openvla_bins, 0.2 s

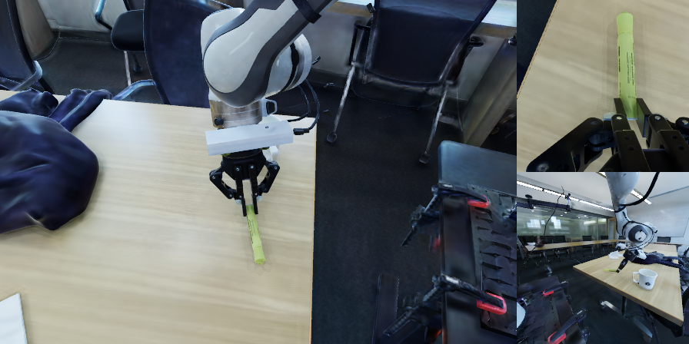R -17 71 635, 11 93 35, -98 16 -11, 18. Camera 564, 1 -66 -75

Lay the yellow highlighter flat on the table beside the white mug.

128 133 131 128 128 128 1
